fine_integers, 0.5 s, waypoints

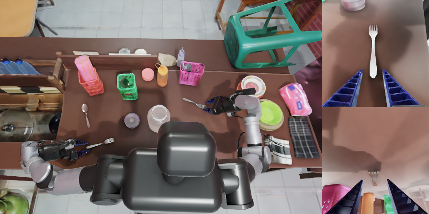R 428 -238 34, 21 49 -85, -91 41 1, 51. L 161 468 18, 27 -77 -57, -94 -33 0, 43. Camera -18 41 1144, 37 0 -93, 2 -100 1
42846,-23767,3440,-14325,22203,4212,5092,16135,46844,1755,19525,-13858,10189,4281

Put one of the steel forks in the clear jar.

42854,-23774,3431,-14330,22207,4194,5170,15964,46840,635,19529,-13847,10136,4275
